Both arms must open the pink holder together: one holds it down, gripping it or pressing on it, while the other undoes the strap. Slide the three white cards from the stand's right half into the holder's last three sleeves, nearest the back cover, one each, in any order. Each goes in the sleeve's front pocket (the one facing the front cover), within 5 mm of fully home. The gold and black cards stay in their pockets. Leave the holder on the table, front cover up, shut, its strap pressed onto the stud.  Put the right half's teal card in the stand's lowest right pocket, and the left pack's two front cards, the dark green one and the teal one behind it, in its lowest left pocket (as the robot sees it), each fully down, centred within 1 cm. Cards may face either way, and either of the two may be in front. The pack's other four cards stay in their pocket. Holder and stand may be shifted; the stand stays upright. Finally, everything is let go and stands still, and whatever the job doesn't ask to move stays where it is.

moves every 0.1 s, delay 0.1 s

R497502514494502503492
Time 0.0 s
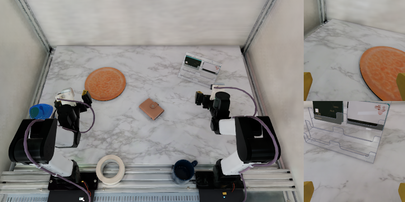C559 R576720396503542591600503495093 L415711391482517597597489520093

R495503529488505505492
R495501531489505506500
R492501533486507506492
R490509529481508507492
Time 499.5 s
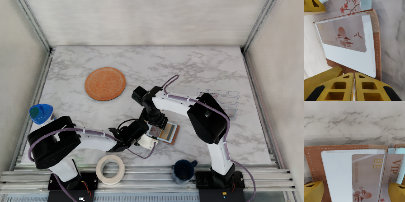C559 R507736360502600500593498462070 L497735357535573558455568441000

R494500500 L500516493495502503500
R494502500 L499516493495502503500
R494503500 L499516493495502503500
R494503500 L499516493495502503500
R494503500 L499516493495502503500
R494503500 L499516493495502504500
R494503500 L500516493495502503500
R494503500 L500516493495502503500
R494503500 L499516493495502503500
R494503501 L499516493495502503500
R494503500 L500516493495502503500
R494503500 L500516493495502503500
R495504500 L499516493495502503500
R495504500 L499516493495502503500
R496505500 L500516493495502503500
R495505500 L499516493495502503500
R495504500 L500516493495502503500
R495505500500499502495 L499516493495502503500
R494505500500499502495 L499516493495502503500
R493505501500499502494 L499516493495502503500
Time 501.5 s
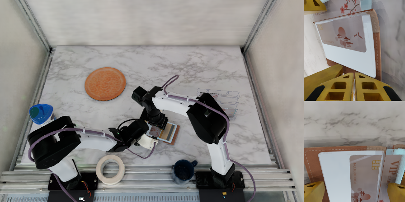C559 R507736360503600500592498462068 L497735357535573558455568441000

R493504501 L499516493495502504500
R493504501500498502495 L499516493495502503500
R493504501 L499516493495502503500
R493504500500498502495 L499516493495502503500
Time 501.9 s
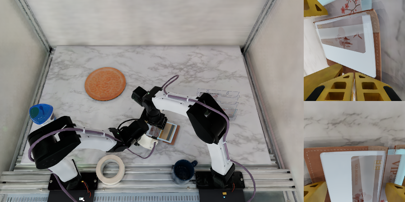C559 R507736360502600500592498462063 L497735357535573558455568441000

R493504500 L499516493495502504500
R493504500500499502504 L499516493495502503500
R493504500 L499516493495502503500
R493504500499499502504 L499516493495502503500
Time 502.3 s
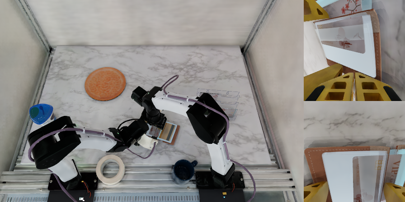C559 R506736360502600501592499462060 L497735357535573558455568441000

R493504500 L499516493495502504500
R493504500 L500516493495502504500
R494504500 L499516493495502503500
R494505500 L499516493495502503500
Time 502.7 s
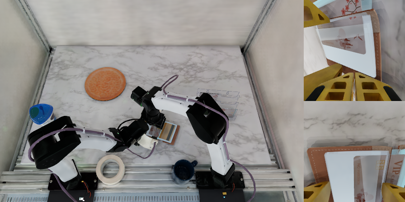C559 R506736360502600501593499462055 L497735357535573558455568441000

R494505500 L499516493495502503500
R494505500 L499516493495502504500
R494505500 L499516493495502504500
R494505500 L499516493495502503500
R494505500 L499516493495502503500
R495501499499499501514 L499516493495502503500
R496498499 L499516493495502504500
R498497498499499501496 L499516493495502503500
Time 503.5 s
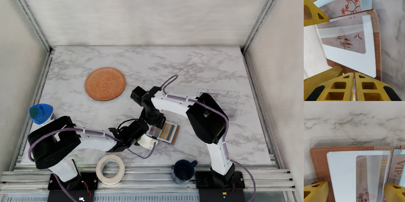C559 R506736361501600501593499462064 L497735357535573558455568441000

R501495497498499501489 L499516493495502503500
R500495497 L499516493495502503500
R500495498499499502505 L499516493495502504500
R500495497499499502509 L499516493495502504500
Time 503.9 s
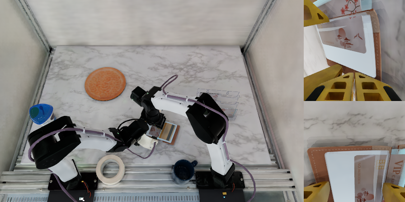C559 R506736361502600501592498462058 L497735357535573558455568441000

R501496497498499502507 L499516493495502503500
R501498497 L499516493495502503500
R500499497499499502500 L499516493495502504500
R501502497 L499516493495502503500
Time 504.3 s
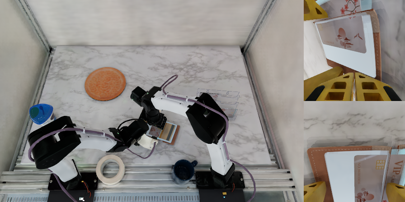C559 R506736361502600501592498462066 L497735357535573558455568441000

R501504497 L499516493495502503500
R501506497498499502500 L499516493495502503500
R501508497498499502500 L499516493495502503500
R500510497498498502500 L499516493495502503500
R501513497498498502500 L499516493495502503500
R501513497 L499516493495502504500
R501512497 L499516493495502503500
R501512497 L499516493495502503500
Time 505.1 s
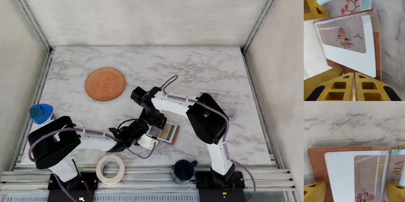C559 R506736361502600502592499462066 L497735357535573558455568441000

R501512497 L499516493495502504500
R501512497 L499516493495502503500
R501512497 L499516493495502503500
R501512497 L499516493495502504500
R501512497 L499516493495502504500
R500512497 L499516493495502503500
R500512497 L499516493495502503500
R500512498498498501495 L499516493495502503500
R499512498498498501495 L499516493495502503500
R498512498498498502495 L499516493495502504500
R497512499498498502500 L499516493495502503500
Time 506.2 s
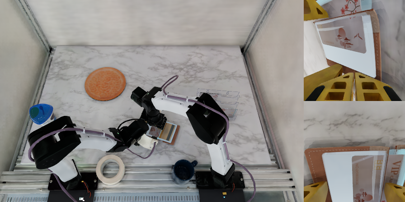C559 R507736360503600502592498461062 L497735357535573558455568441000

R496512499498498502500 L499516493495502504500
R496512499498498502500 L499516493495502503500
R495512500498498502493 L499516493495502503500
R495512500498498502493 L499516493495502503500
R495512500498498502493 L499516493495502504500
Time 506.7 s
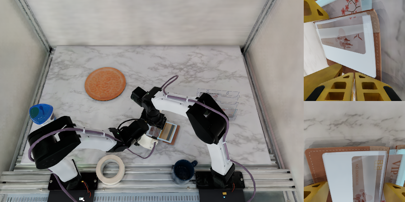C559 R506736360503600502592498461059 L497735357535573558455568441000

R495512499498498502495 L499516493495502504500
R495512499498498502495 L499516493495502504500
R496512499498498502500 L499516493495502503500
R496512499498498502506 L499516493495502503500
R496512499498498502500 L499516493495502504500
R496512499498498502500 L499516493495502504500
R496512499498498502500 L499516493495502503500
R496512499498498502500 L499516493495502503500
R496512499498498501500 L499516493495502504500
R497508499498498501514 L499516493495502504500
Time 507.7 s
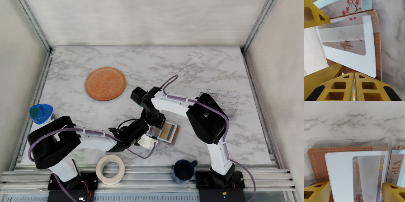C559 R506736361502600502592499461055 L497735357535573558455568441000

R498504498498498502500 L499516493495502504500
R499501497497498501496 L499516493495502503500
R503498496497499500489 L499516493495502503500
R502496497497499500495 L499516493495502504500
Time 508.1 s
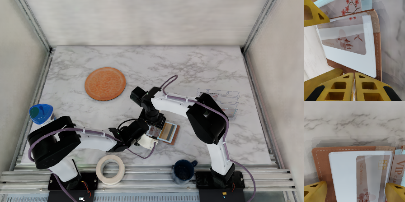C559 R506736361502600503592499462060 L497735357535573558455568441000

R499494498497498501500 L499516493495502504500
R500494497497498501506 L499516493495502504500
R501494497497498500506 L499516493495502503500
R502495497497498499509 L499516493495502503500
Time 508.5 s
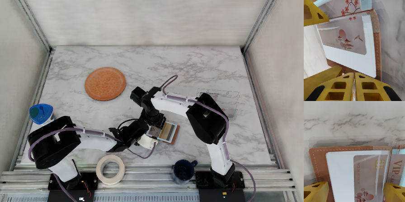C559 R506736361503600502592499462061 L497735357535573558455568441000

R502495497496498498506 L499516493495502503500
R501496497496498499500 L499516493495502504500
R500497497497498500500 L499516493495502503500
R500498497497498501500 L499516493495502503500
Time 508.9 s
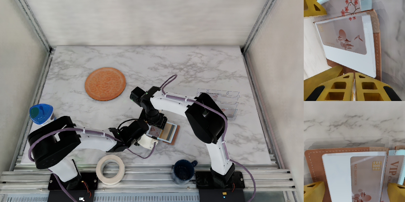C559 R507736361505600502592496462068 L497735357535573558455568441000

R500499497497498501500 L499516493495502504500
R500500497497498501500 L499516493495502503500
R500501497497498501500 L499516493496502503500
R499502497497498501500 L499516493496502503500
R499502497497498501500 L499516493495502504500
R499502497497498501500 L499516493495502503500
R499502497497498501500 L499516493495502503500
R498502497497498501495 L499516493495502503500
R498502498497498502495 L499516493496502503500
R497502498497498502494 L499516493496502503500
R496502498498498502500 L499516493495502503500
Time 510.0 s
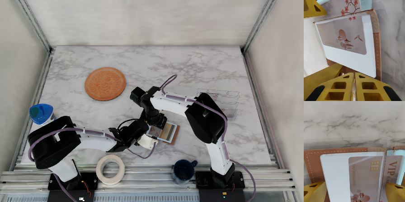C559 R507737361506600501592495461064 L497735357535573558455568441000

R495502498498498502495 L499516493495502503500
R496502498498498502500 L499516493495502504500
R496502498498498502495 L499516493495502504500
R496502498498498502495 L499516493495502503500
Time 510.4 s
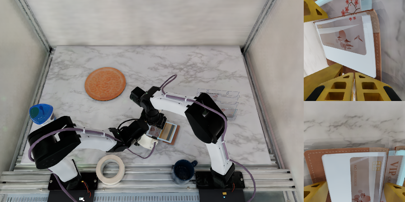C559 R507737361505600502592496462061 L497735357535573558455568441000

R495502498498498502504 L499516493495502503500
R496502498497499502500 L499516493495502504500
R496502498497499502500 L499516493495502504500
R497502498497499502500 L499516493495502503500
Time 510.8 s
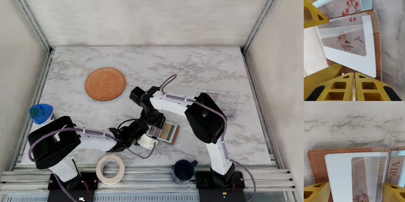C559 R506737361505600502592496462056 L497735357535573558455568441000

R497502497497499502500 L499516493495502503500
R497502498497499502500 L499516493495502504500
R497502497497499502500 L499516493495502504500
R497502498497499502500 L499516493495502503500
R497502497497499502500 L499516493495502503500
R497502497497499502500 L499516493495502504500
R498500497497499502514 L499516493495502503500
R498497497498499502500 L499516493495502504500
R500496496497499501500 L499516493495502504500
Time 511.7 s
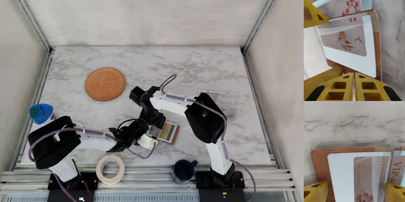C559 R506736361504600502592497462065 L497735357535573558455568441000

R501496497498499501492 L499516493495502503500
R501496497 L499516493495502503500
R501496497 L499516493495502504500
R501498497498499502504 L499516493496502503500
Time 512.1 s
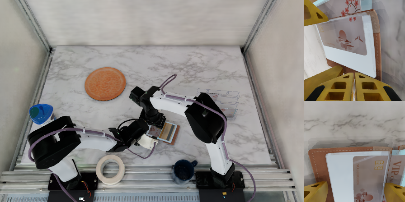C559 R506736361504600501592497462061 L497735357535573558455568441000

R501500497498499503500 L499516493495502503500
R500502497498499503500 L499516493495502503500
R500504497498499503500 L499516493495502504500
R500504497498499503496 L499516493495502504500
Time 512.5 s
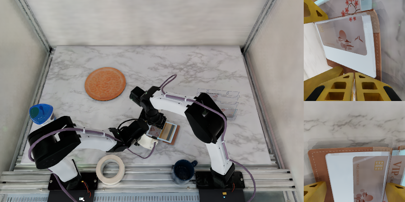C559 R506737361504600501592497462065 L497735357535573558455568441000

R499504497498499503500 L499516493495502503500
R498504498499499503492 L499516493495502503500
R497504498499498503494 L499516493496502503500
R496502498499498503500 L499516493495502504500
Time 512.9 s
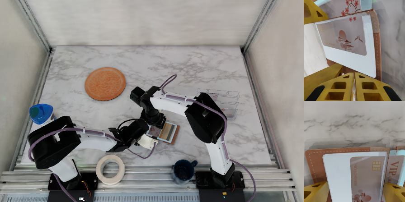C559 R507737361505600501592496462059 L497735357535573558455568441000

R496501498499499503500 L499516493495502504500
R497498498498499503500 L499516493495502503500
R497495498498499502500 L499516493495502503500
R498495498498499502505 L499516493495502504500
R498495497498499502505 L499516493495502504500
R499496497498499502506 L499516493495502503500
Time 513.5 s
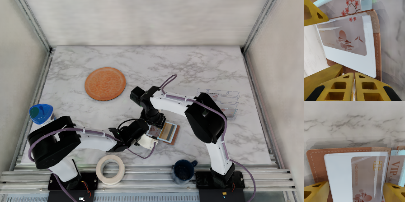C559 R506736361504600501592496462061 L497735357535573558455568441000

R500498497 L499516493495502503500
R500500497499499502500 L499516493495502504500
R500502497499499503500 L499516493495502504500
R500503497499499503500 L499516493495502503500
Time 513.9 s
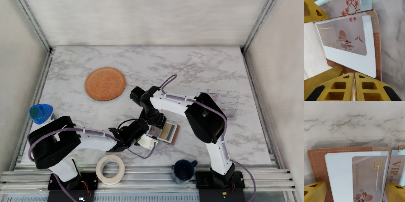C559 R506736361504600501592497462065 L497735357535573558455568441000

R499504497499498503500 L499516493495502503500
R499504498499498502493 L499516493495502503500
R498504498499498502493 L499516493495502504500
R497504498499498503491 L499516493495502503500
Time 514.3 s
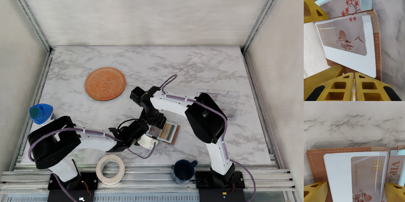C559 R506737361504600501592496462061 L497735357535573558455568441000

R495504499499498503494 L499516493496502503500
R496501498498498503500 L499516493495502504500
R497498498498498502500 L499516493495502504500
R498496498498499502504 L499516493495502503500
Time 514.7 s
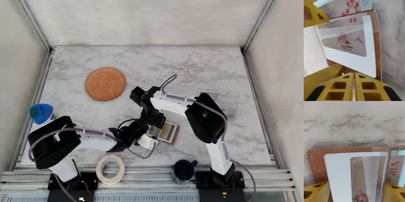C559 R506737361504600501592497462057 L498735357535573558455568441000

R499495497 L499516493495502503500
R500495497498499502508 L499516493495502504500
R501496497498499501505 L499516493495502504500
R501498497 L499516493495502504500
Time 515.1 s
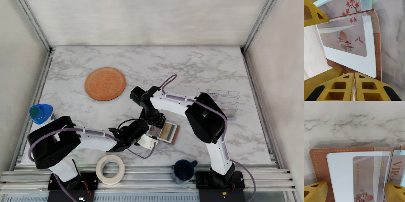C559 R506736361503600501592498462063 L498735357535573558455568441000

R502500496 L499516493495502503500
R502502496498499501500 L499516493495502503500
R502504496 L499516493495502504500
R502504496 L499516493495502504500
R501504497 L499516493495502504500
R501504497498499501491 L499516493495502503500
R500504497498499501491 L499516493495502503500
R499503498499499502494 L499516493495502504500
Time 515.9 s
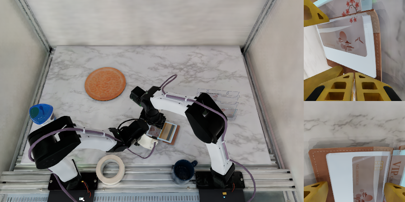C559 R506736361504600501592497462059 L498735357535573558455568441000

R497501498499499502500 L499516493495502504500
R497498498 L499516493496502503500
R498495498 L499516493495502504500
R499495498498499502507 L499516493495502504500
R499495497498499502507 L499516493495502503500
R500497497498498502507 L499516493495502504500
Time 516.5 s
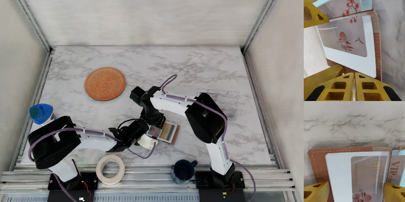C559 R506736361503600501592497462061 L498735357535573558455568441000

R501498497 L499516493495502504500
R501500497 L499516493495502504500
R502502497 L499516493495502504500
R502503497 L499516493496502503500
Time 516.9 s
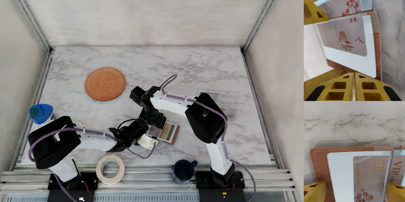C559 R506736361503600501592498462065 L498735357535573558455568441000

R501504497 L499516493495502503500
R501504497499499502493 L499516493495502504500
R500504497499499502493 L499516493495502504500
R499504498499499502491 L499516493496502503500
R496504499499498503495 L499516493496502503500
R496504499499498503500 L499516493495502504500
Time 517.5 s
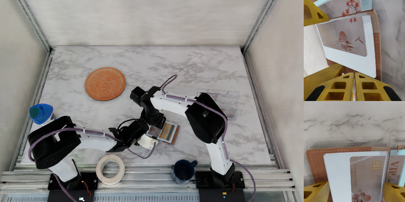C559 R506737361504600501592497462057 L498735357535573558455568441000

R497504499499498502500 L499516493495502504500
R497504498499498502500 L499516493496502504500
R497504498499498502500 L499516493496502503500
R497504499499499502500 L499516493495502503500
R497504499499499502500 L499516493495502504500
R497504499499498502500 L499516493495502504500
R497504498499498502500 L499516493495502504500
R497502498499498503500 L499516493496502504500
R497500498499498503500 L499516493496502503500
R498499498499498504500 L499516493495502504500
R498497498499498504500 L499516493495502503500
R498495498500498505504 L499516493496502504500
R498493498500498505500 L499516493496502504500
R499494497500499505506 L499516493495502503500
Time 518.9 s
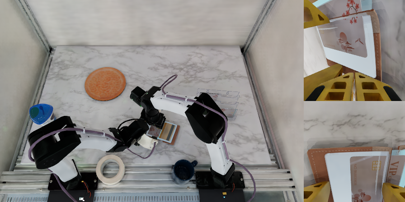C559 R506736361503600501592498462058 L498735357535573558455568441000

R501494497499499504500 L499516493495502503500
R503494496499499504507 L499516493496502504500
R504494496499499503506 L499516493496502504500
R506495495499499502508 L499516493495502503500
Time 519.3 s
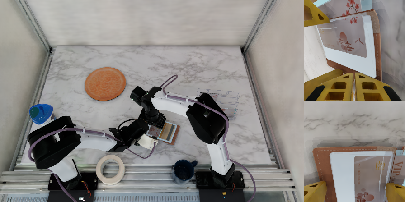C559 R505736361500600503593501462066 L498735357535573558455568441000

R508495494498499501505 L499516493495502503500
R508497494 L499516493495502504500
R507498495 L499516493496502504500
R507500495 L499516493495502504500
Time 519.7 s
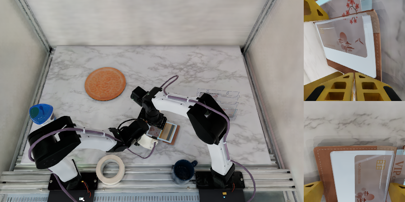C559 R505736361500600503593502462072 L498735357535573558455568441000

R507501495 L499516493495502503500
R507503495 L499516493495502504500
R507504495 L499516493496502503500
R507505495 L499516493496502504500
R507507495 L499516493495502503500
